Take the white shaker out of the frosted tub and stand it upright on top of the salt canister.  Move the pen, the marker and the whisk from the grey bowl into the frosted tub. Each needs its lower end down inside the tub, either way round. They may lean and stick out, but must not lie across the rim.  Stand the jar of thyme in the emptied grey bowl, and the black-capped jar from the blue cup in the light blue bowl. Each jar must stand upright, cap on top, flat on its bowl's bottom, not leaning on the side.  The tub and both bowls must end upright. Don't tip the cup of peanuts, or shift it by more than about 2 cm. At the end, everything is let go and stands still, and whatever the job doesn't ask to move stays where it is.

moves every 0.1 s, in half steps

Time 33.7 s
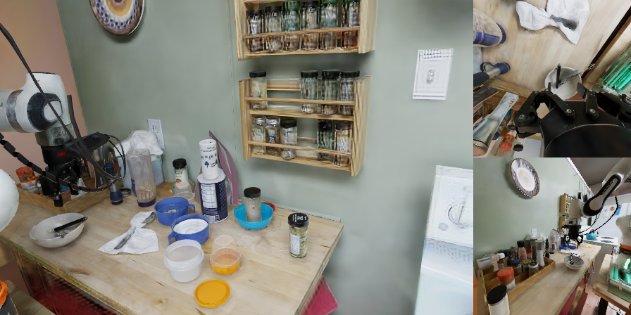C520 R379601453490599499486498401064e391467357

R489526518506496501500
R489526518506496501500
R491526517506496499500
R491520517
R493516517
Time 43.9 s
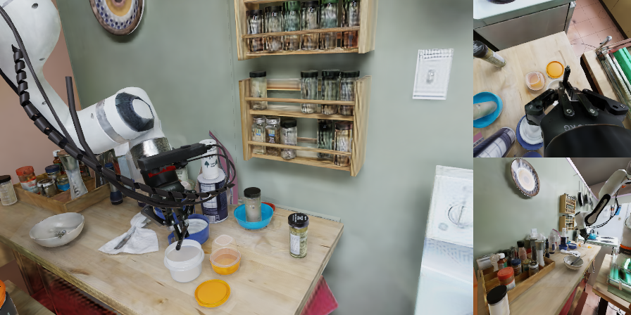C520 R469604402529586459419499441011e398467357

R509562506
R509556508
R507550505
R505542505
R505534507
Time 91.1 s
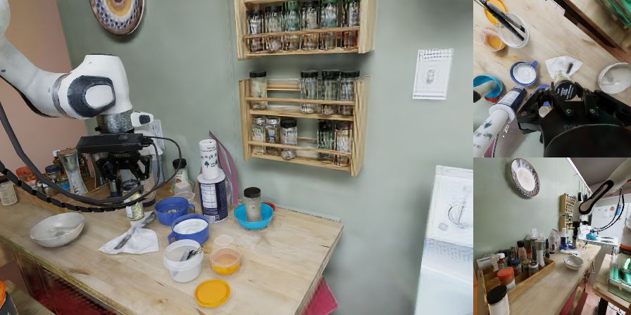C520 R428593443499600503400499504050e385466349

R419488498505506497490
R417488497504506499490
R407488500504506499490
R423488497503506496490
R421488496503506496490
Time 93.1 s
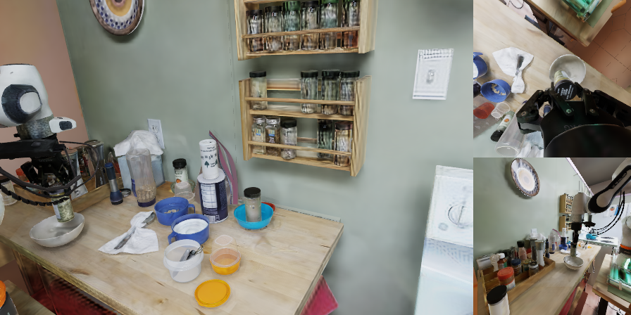C520 R375595452499600505400499503050e379467349

R469510503500506498490
R475508502500506498490
R480504500500506498490
R484502501500506498490
R484502501503506496490
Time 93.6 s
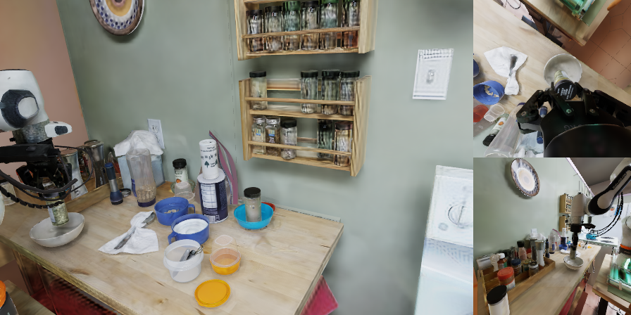C520 R370598453498600504400498504050e380467353

R484502501503506496490
R490498498503504496490
R494496497501504496490
R501492496501504496490
R501492496501504496490
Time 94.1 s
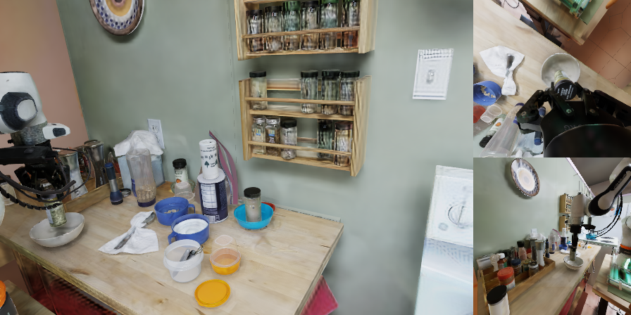C520 R368599453498600505400498504050e380467354

R503492496501504494490
R503492494501504494490
R503492494501504494490
R505492495
R505492495
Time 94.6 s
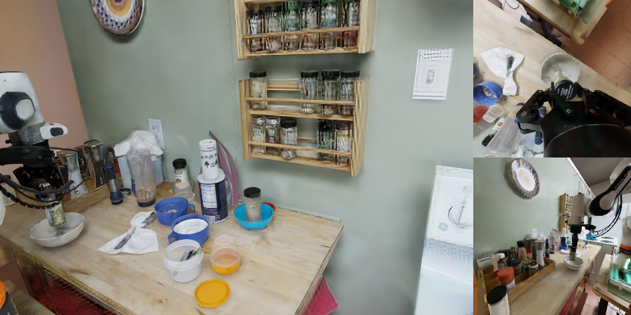C520 R368599453500600505400499506050e380467354

R507492495
R507494495
R505496493
R505500493
R503502492
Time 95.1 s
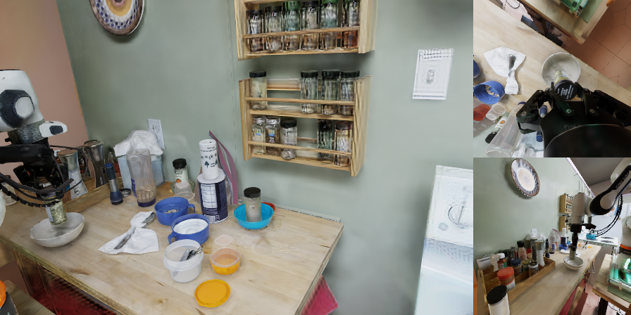C520 R369598453500600505400500507050e379467353

R501502494
R501502496
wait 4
R496504499
R495510495
R491514492
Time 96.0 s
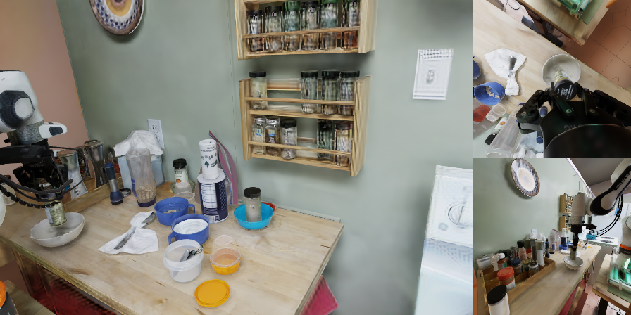C520 R369599452501600505400500506050e379467352

R491514494
R492518499
R493520503
R493524507
R492528509
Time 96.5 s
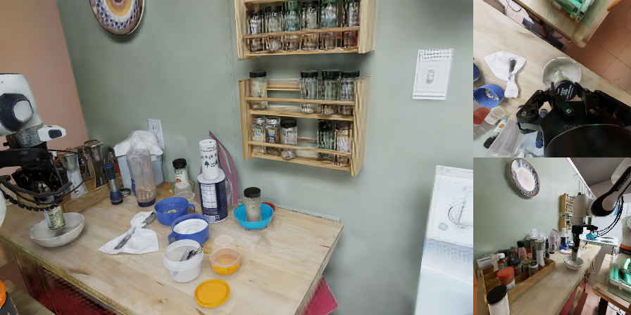C520 R369600450501600504400501506050e379467353

R492532511
R490534510
R490530512
R490530512
R492530513
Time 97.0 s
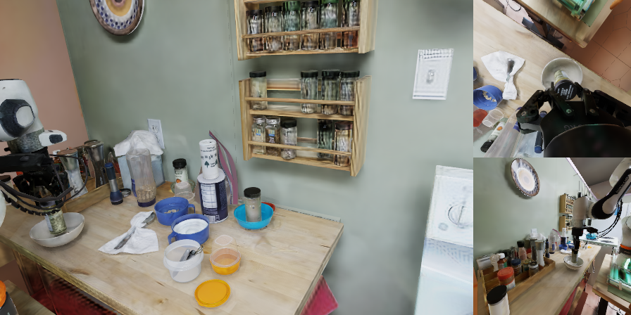C520 R368604450501600504400501506050e380467356

R492532513
R494532511
R494534511
R494534513
R494530513
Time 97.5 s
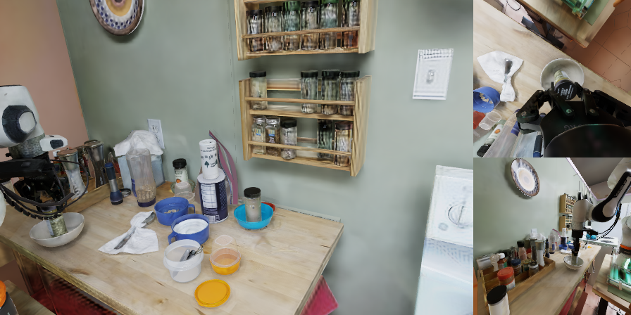C520 R368607450501600504400501506050e381467359

R494524513
R494518513
R496514513
R496512513
R496510509
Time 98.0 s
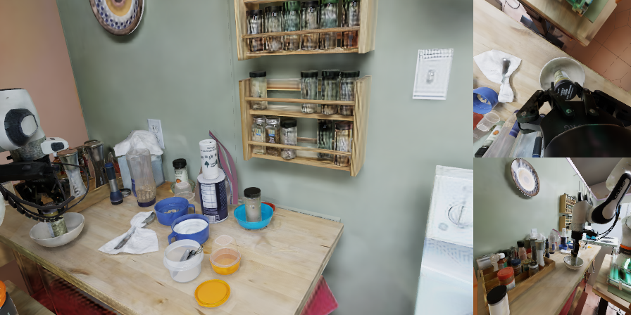C520 R368609451501600505400501506050e381467361

R497508508
R497504504
R497500504
R499498504
R499496504
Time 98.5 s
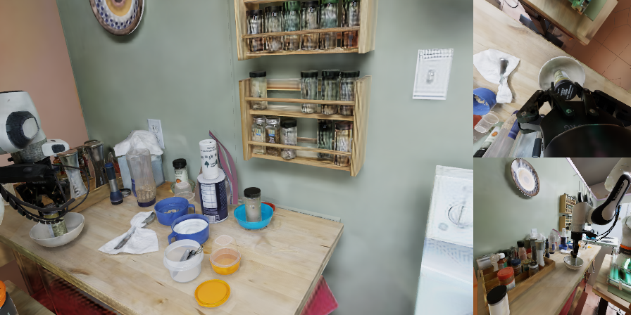C520 R368610451501600505400500506050e382468363

hold
hold
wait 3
R501506496
R501510494
R501514494
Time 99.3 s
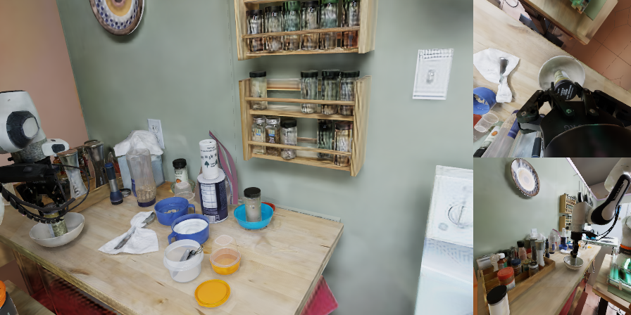C520 R367610451501600505400500506050e382468363

R501516496
R501514496
R501514496
R501514496500500502526
R501514496500500502526
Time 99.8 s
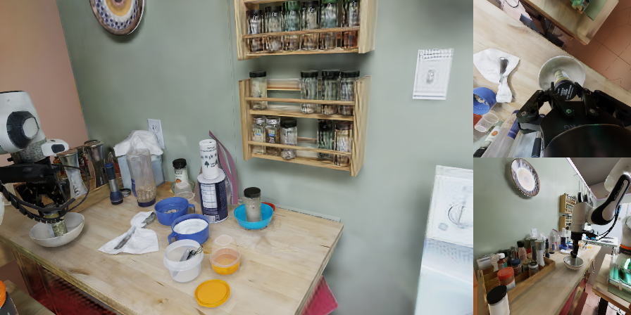C520 R367610451501600505400501506053e382468363

R501514496500500502526
R501512496500500502519
R501506496500500500510
hold
R501468494
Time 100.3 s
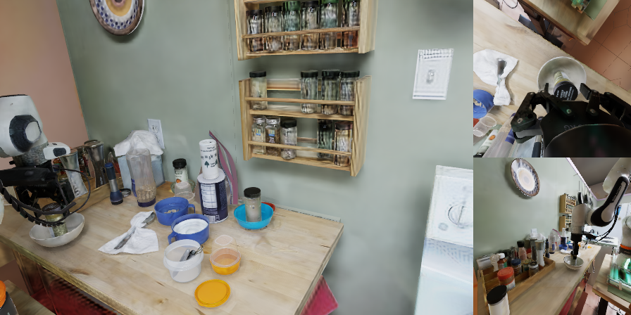C520 R367613451500600504400500507076e382468364

R502438490
R501394484
R498358475
R495330471
R491318468
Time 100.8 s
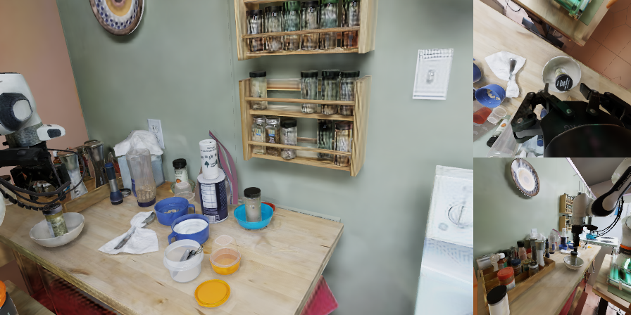C520 R369596450502600505400502508076e379467351

R489362470
R488412474501496504500
R488458478499496506500
R487484479497496508500
R487494481494496509500
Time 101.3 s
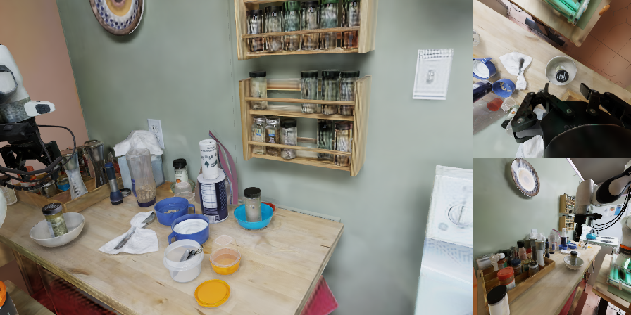C520 R369583449504600507400503508076e376468336

R487494483494496509500
R488492488497496508500
R491492492
R494492497
R498494498
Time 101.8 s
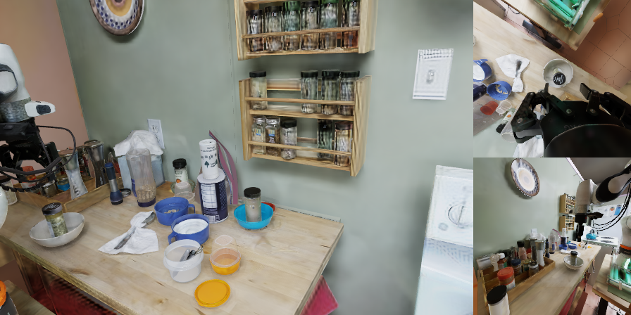C520 R367583447500600505400499506076e377468336

hold
hold
hold
hold
hold
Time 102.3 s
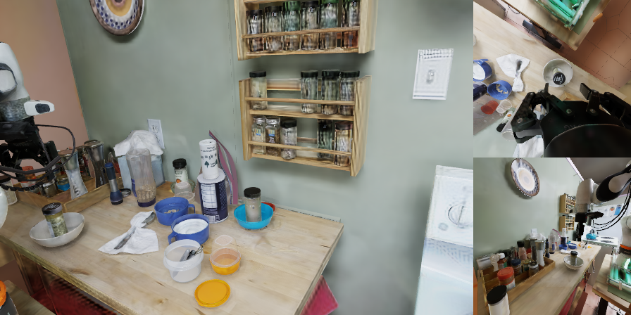C520 R367582447500600505400499506076e377469335

hold
hold
hold
hold
hold
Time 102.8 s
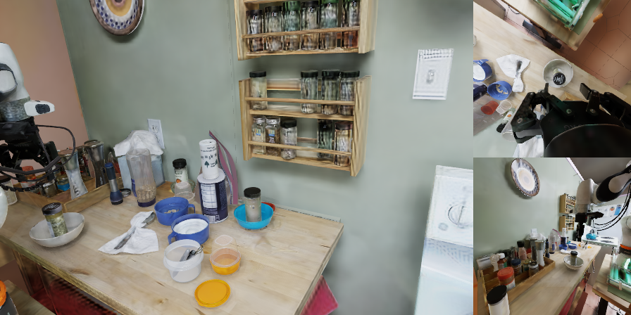C520 R367582447500600505400499506076e377469335

hold
hold
hold
hold
hold
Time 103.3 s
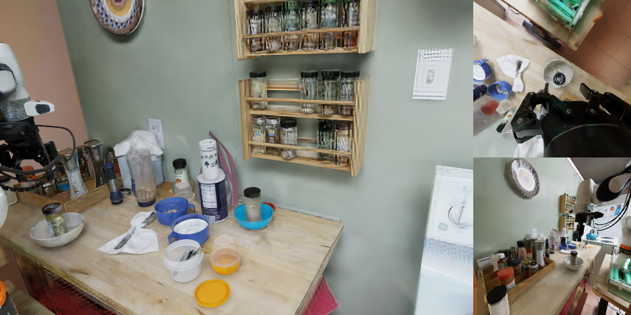C520 R367582447500600505400499506076e377469335

done
